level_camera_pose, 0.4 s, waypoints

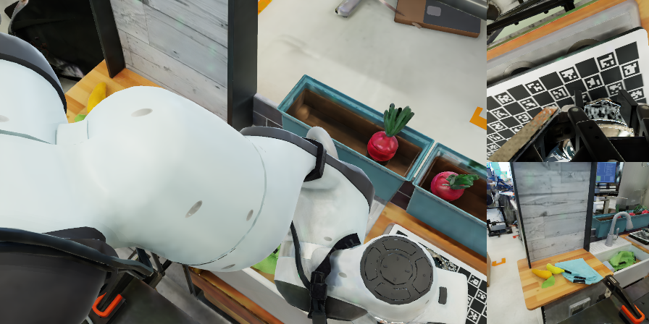R 238 805 229, 25 95 17, -54 -1 84, 37. Camera 876, 0 85 53, 100 0 0
R559701307525595517446499584037

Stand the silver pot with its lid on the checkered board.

R561704308525595516445500584000
